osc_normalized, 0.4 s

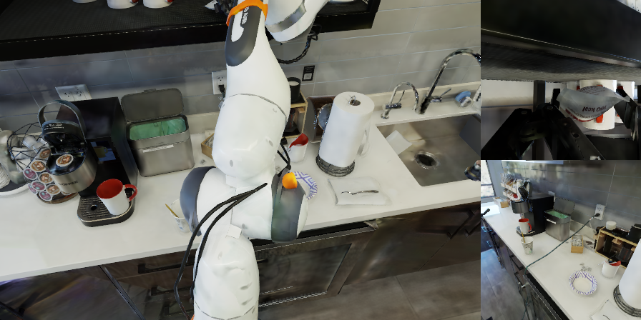R 744 -86 690, 73 56 -40, -61 79 0, 58. Camera -137 -14 1008, 68 -8 -73, -13 -99 -1

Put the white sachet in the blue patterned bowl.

[-0.085, -0.067, 0.066, 0.000, 0.000, 0.000, 0.58]
